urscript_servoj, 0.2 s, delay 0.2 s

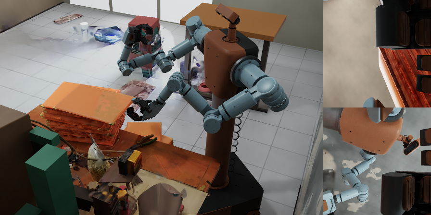R joints 150 -83 68 20 6 118 -79, 317 -378 380, -41 87 -28, -11 -35 -93, 54, tips -74 -70 111, -84 -133 118, -63 -148 116, -14 -81 62, 5 -92 53. L joints -141 -103 -61 80 -8 -98 23, 539 21 223, 52 -76 40, 19 -35 -92, 54, tips -74 73 109, -81 136 115, -58 148 113, -12 82 60, 8 92 53. Camera 910 1474 1221, -28 -78 -56, -94 34 0
servoj([2.6191, -1.4479, 1.1799, 0.3541, 0.1072, 2.0530, -1.3831]) # right
rq_move(159) # right
set_thumb([-0.074, -0.070, 0.111]) # right
set_index([-0.084, -0.133, 0.118]) # right
set_middle([-0.063, -0.148, 0.116]) # right
set_ring([-0.014, -0.081, 0.062]) # right
set_little([0.005, -0.092, 0.053]) # right
servoj([-2.4647, -1.7973, -1.0585, 1.3963, -0.1353, -1.7056, 0.3972]) # left
rq_move(162) # left
set_thumb([-0.074, 0.073, 0.109]) # left
set_index([-0.081, 0.136, 0.115]) # left
set_middle([-0.058, 0.148, 0.113]) # left
set_ring([-0.012, 0.082, 0.060]) # left
set_little([0.008, 0.092, 0.053]) # left

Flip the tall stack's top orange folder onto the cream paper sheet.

servoj([-2.4130, -1.5649, -1.2089, 1.4218, -0.3642, -1.5514, 0.6206]) # left
rq_move(157) # left
set_thumb([-0.074, 0.074, 0.108]) # left
